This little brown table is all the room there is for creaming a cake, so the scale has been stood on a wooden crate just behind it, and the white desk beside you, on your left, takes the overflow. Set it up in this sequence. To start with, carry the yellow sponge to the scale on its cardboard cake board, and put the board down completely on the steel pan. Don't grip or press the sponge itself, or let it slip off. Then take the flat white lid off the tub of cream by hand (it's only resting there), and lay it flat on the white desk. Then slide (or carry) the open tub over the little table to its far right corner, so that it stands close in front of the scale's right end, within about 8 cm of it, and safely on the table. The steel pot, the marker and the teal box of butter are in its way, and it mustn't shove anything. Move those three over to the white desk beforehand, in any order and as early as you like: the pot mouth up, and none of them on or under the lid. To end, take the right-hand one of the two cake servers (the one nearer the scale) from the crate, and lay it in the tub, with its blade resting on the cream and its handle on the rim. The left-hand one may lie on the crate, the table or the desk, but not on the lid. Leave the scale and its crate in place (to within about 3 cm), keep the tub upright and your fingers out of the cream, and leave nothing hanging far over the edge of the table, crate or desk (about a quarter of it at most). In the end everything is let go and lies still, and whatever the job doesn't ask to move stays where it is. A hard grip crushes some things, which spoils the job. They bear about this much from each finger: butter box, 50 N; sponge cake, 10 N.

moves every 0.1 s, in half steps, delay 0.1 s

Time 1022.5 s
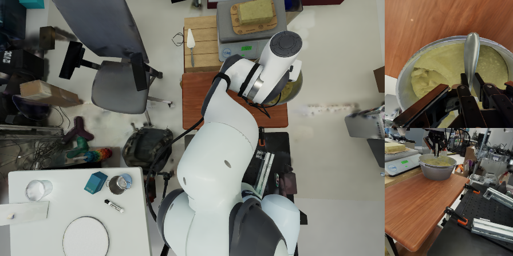C583 R567671315521597510451501587013e502564210

R496504484498498507490
R493500490498498507490
R490498495500500506490
R493496498
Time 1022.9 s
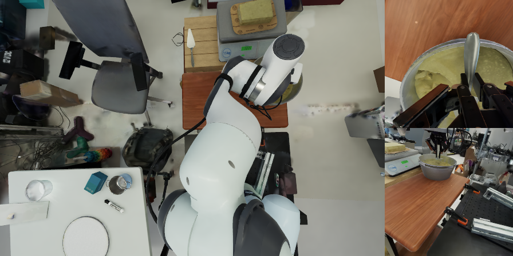C583 R567672313519598510450501587013e503563210

R496496498
hold
hold
hold
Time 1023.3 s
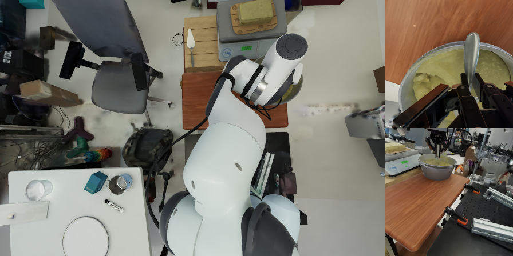C583 R566672313517598510451499587013e504561210

hold
R503512497
R503526497
R504540499
R504550502
R507550507
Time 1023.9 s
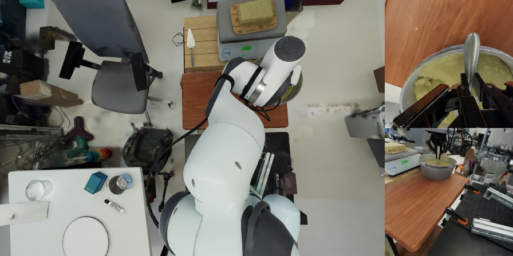C583 R565675311516598509450501587013e504562210

R511548509
R512538510
R512530510
R512524510
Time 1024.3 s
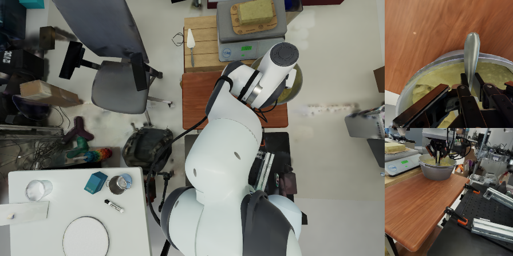C583 R565680311516598508450501587013e504563213

R512520510
R512518510
R512516510
R512514510
